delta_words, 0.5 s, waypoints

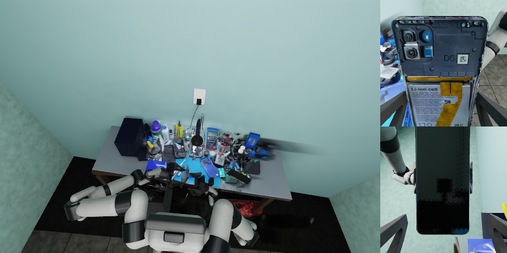R 27 1034 408, -78 -62 6, 8 1 100, 89. L -13 964 406, 97 23 -6, -6 0 -100, 75. Camera 1203, 2 78 63, 100 -3 0

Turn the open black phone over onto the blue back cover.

R left 30 up 24 near 1 tipaway 0 open 1 L left 1 away 1 tipaway 0 close 12
